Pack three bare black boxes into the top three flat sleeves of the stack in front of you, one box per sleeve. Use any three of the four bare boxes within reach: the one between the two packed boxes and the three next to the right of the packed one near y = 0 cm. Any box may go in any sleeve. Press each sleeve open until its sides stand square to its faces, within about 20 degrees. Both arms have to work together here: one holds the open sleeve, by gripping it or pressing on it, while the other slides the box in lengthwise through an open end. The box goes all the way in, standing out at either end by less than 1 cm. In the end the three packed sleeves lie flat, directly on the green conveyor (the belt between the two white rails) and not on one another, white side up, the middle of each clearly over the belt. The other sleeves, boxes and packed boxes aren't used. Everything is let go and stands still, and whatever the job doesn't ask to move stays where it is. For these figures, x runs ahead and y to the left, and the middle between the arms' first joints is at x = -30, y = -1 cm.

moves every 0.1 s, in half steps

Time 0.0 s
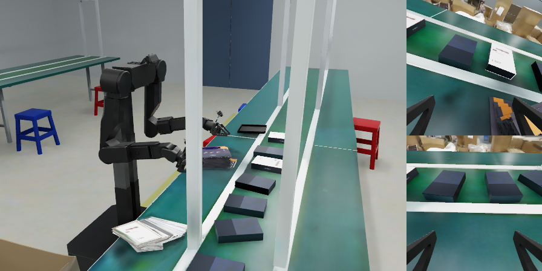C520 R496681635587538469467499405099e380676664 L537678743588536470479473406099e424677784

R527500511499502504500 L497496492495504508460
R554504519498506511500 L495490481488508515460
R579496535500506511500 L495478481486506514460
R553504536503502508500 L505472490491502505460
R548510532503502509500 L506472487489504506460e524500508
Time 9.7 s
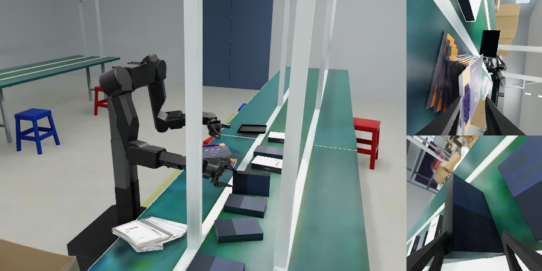C520 R537688619593536500471575441070e418666641 L523680739526531409508405470029e436672804

R512478510476494498510
R512482510466494500510
R518486519462492501527
R521488524462492501522
R520494520462492501512
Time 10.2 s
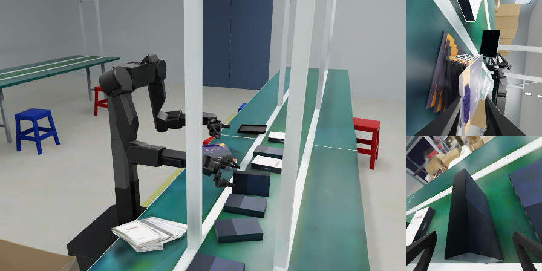C520 R540687623593537494474552418098e419664639 L523680739526531409508405470029e436672804

R514498516462492501500
R509506507463494503500
R505508502463494503500
R505510502463492503500
R504514501463494503500
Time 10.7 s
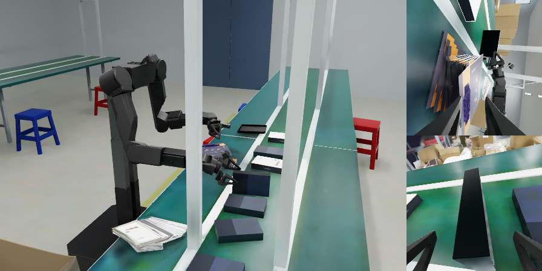C520 R542688625593535487479520404098e421663636 L523680739526531409508405470029e436672804

R504510499480496503500
R503510503480496503500
R506508498467496501500
R504508501477496502500
R502506499
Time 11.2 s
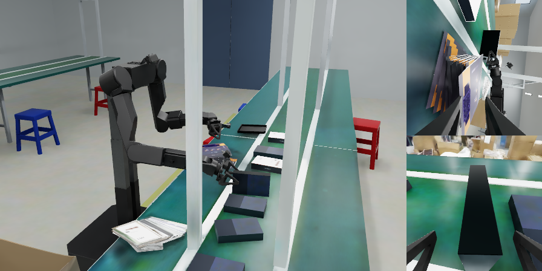C520 R543691626593534483482500402098e422661635 L523680739526531409508405470029e436672804

R501500496
R501498496
R501498496
R501498496
R501498497
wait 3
R513502495500500500461 L504518501486502497500
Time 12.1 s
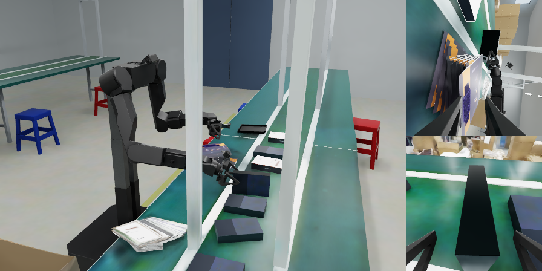C520 R543690626593534483482500402098e422661635 L523680739526532409508405470029e436672804

R525504493500502500461 L511536502471504491500
R532506495501502502475 L511564502471500502500
R534510505503502501500 L511564496474498505500
R523512517504500501460 L512534481482498502500
R511512524503498501460 L518518472491498503500
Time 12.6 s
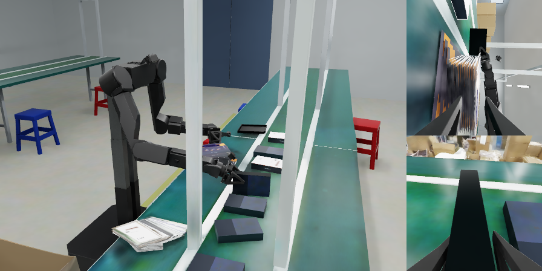C520 R548690621592533480479499402037e428658634 L524688736525509404501400491029e435674798

R502508518503498501460 L516500469e524500489
R502508516503498501471 L516498467e523500494
R502506516503498501471 L507500472
R502506516503498501471 L508500480
R489478521500498500490 L505500485
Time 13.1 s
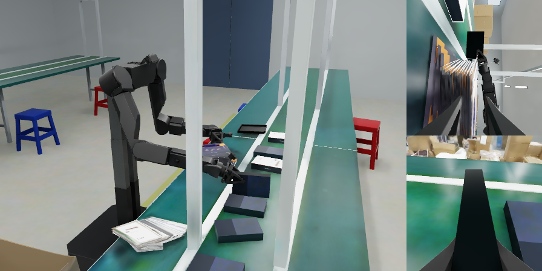C520 R548691621592534480479499402030e427659634 L526687732527507404500400493029e437675796

R475450526 L504502488
R465434527497496497490 L502502489
R451438518490496495490 L503502490501502502471
R439444507485496493490 L503502490501502502471
R433452516487494494490 L503500490500502500485
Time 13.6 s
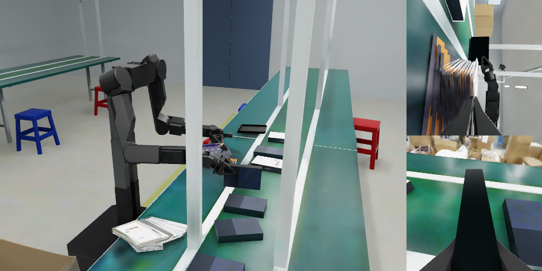C520 R537683628591536480481495402030e416662634 L526687732526507404501400493001e438675796

R455472516492494496490 L504500492
R456472518490494495490 L501504496
R447466517486496497490
R430468523486496497490
R451480518493496498490e451506499
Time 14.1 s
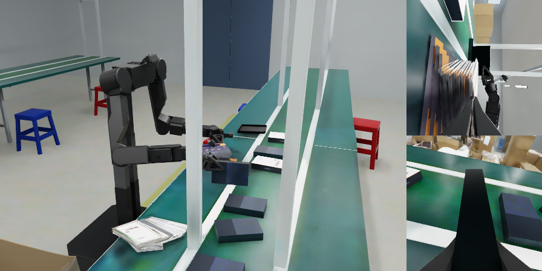C520 R523681634591536480484487402030e403665633 L527687731526507404501400493001e438675796

R454476521492494496490 L498500501
R445466518488496496490 L498496501
R428464520488496496490 L500492500
R450476509492498496490 L498492501
R454474514492496496490 L498474501
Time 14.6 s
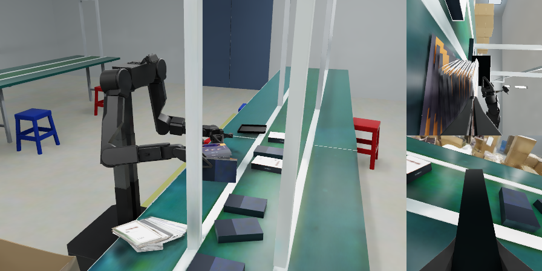C520 R511679639592535480486480403030e391665633 L527687731526508404503400493001e438675796

R445468520489496498490 L498456501
R429470526487494498490 L499440503
R450482520491494499490 L501450504499500492499
R456480525490494497490 L510442511506502494499
R451472528488496496490 L522432520514502497499
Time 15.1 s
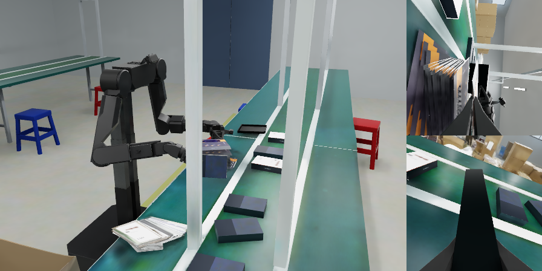C520 R498676644592533479488471405030e381664633 L527680731525512404508401490001e440674797

R436478540489494500490 L528410526517504489499
R454486532494494500490 L525420516510504488499
R462482537493496498490e467500514 L523430515513506489499
R461480544489496498490e466504523 L522440520520506497499
R451486565493494498490 L531424527523506494499
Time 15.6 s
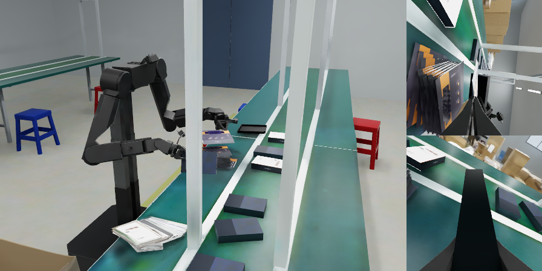C520 R486676652592533478492461408030e371664636 L534667735522526406508403475001e450670804

R470492551 L526430518515504488499
R477488553499496498490 L520448514515506488499
R475484554492496496490 L517466517523506498499
R466490576495494498490 L527460527526506497499e566442559
R474496556 L526450520516506490499e554450549
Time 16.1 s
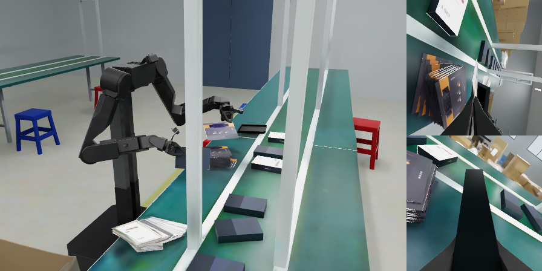C520 R480676665592532479495454411030e366666642 L539658739518540410505408461001e463662811

R492490524 L526460525523508494499
R503482501 L528470526532508501499
R503482497 L542462534539510496499
R503482497 L554454542540508494499e584388555
R503482497 L541476536540506498499e573388548
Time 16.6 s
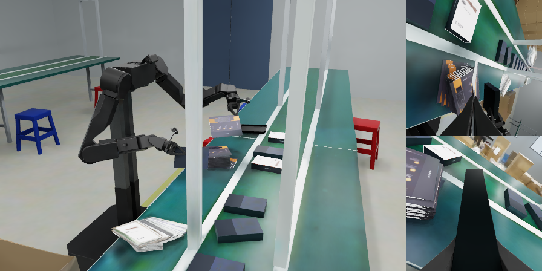C520 R478677668592533480497456410030e365666644 L548649745512565425499425434001e482642821

R503482497 L535490538542508500499
R503486497 L527502528541508502499
R502492499 L524506519539506503499
R501494497 L517516517539508501499e544420503
R501496497 L515522518539508501499e541420502
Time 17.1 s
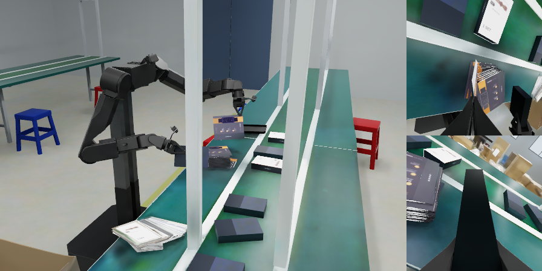C520 R478676669593532480496456410030e365666644 L554651748507585448494449414001e494624822

L511530524543506501499
L503538509539506503499
L495550498537508503499
L493552488536510504499e540458458
L493546488534510505499e540454458
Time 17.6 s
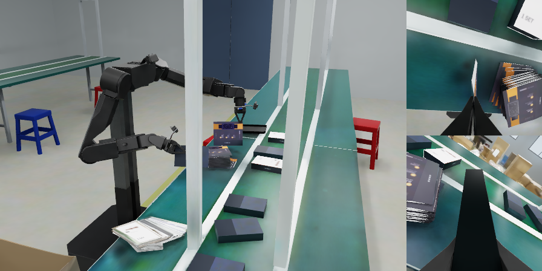C520 R478675669593532480496456410030e365666644 L554663751503598481489482402001e503613816

L500530500532508501499
L499528496522504503499
L494522496511502502499
L496514495511502502499e516470479
L500510500513502500499e518460479
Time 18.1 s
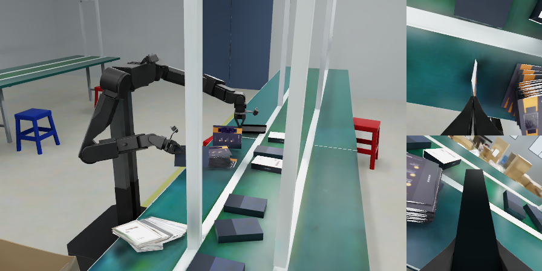C520 R478675668593532480496456410030e365666644 L554670751502600502485503401001e509608808

L504506499515504499499
L497512497509504501499
L494518496510504503499
L495516498511502502499e516472473
L499510496509502501499e516464473
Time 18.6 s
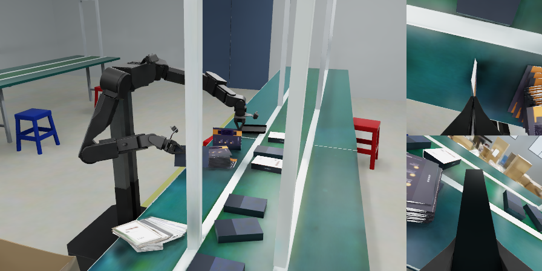C520 R478675668593532480496456410030e365666644 L554674750501599510484510402001e512604803

L504496499506504498499
hold
L494502500
L494502500
L494504500
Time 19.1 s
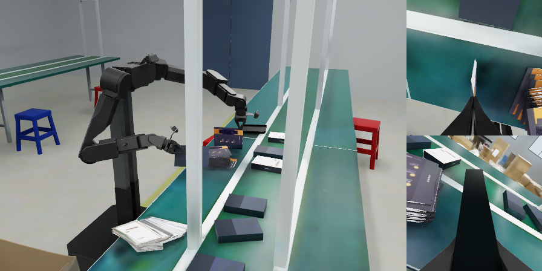C520 R478675668593532480496456410030e365666644 L555673750503599513482513402001e513600801

L496502499
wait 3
L498510501
L498520501
L498518501
L500510500e504496492
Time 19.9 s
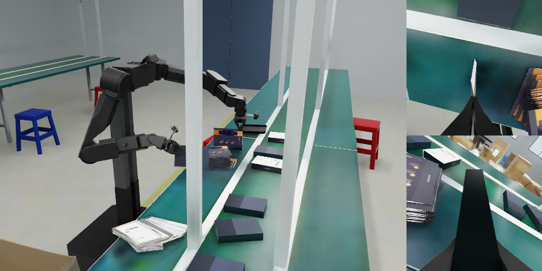C520 R478675668593532480496456410030e365666644 L555674750503599512482512402001e513601801

L499514504501498502524e502494495
L501520515504500501524
L497522522498500501532
L495520527494498502518
L484524533486496503509e482508545
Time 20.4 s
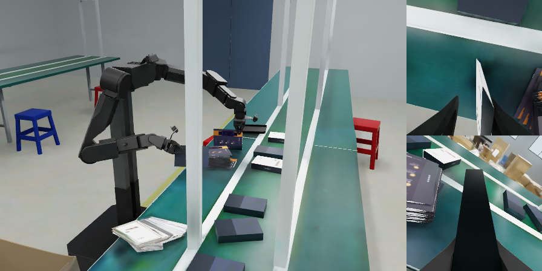C520 R478675668593532480496456410030e365666644 L554680753501600510482510402038e512602804

L482524526478498504500e475514556
L471526515478500504500
L463532503474498505500
L462534495476502504500
L471530496480500503500
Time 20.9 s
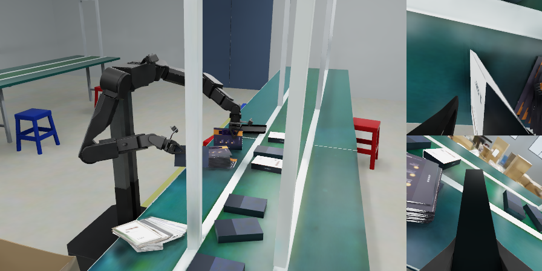C520 R478675668593532480496456410030e365666644 L546688755497599490483490402038e506608814

L482524496485498501500
L489520498492500501500
L488528502
L492534507
L495532504
